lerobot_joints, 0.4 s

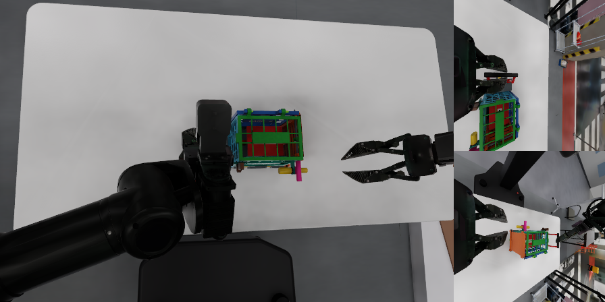R joints -21 -68 30 -111 -26 16 67, 374 -196 184, -4 70 -71, 100 5 -1, 26. L joints -58 54 -74 -128 118 16 80, 443 129 184, 57 0 -82, 1 -100 1, 17. Camera 300 194 843, 15 -18 -97, -3 -98 18
{"right_j1.pos": -21.3, "right_j2.pos": -67.7, "right_j3.pos": 29.9, "right_j4.pos": -111.3, "right_j5.pos": -25.7, "right_j6.pos": 16.2, "right_j7.pos": 67.0, "right_grip.pos": 27, "left_j1.pos": -58.3, "left_j2.pos": 53.7, "left_j3.pos": -74.3, "left_j4.pos": -128.4, "left_j5.pos": 118.0, "left_j6.pos": 15.5, "left_j7.pos": 80.5, "left_grip.pos": 17}

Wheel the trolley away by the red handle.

{"right_j1.pos": -21.3, "right_j2.pos": -67.7, "right_j3.pos": 29.9, "right_j4.pos": -111.3, "right_j5.pos": -25.7, "right_j6.pos": 16.2, "right_j7.pos": 67.0, "right_grip.pos": 28, "left_j1.pos": -58.3, "left_j2.pos": 55.4, "left_j3.pos": -74.2, "left_j4.pos": -128.9, "left_j5.pos": 118.2, "left_j6.pos": 15.9, "left_j7.pos": 79.3, "left_grip.pos": 16}
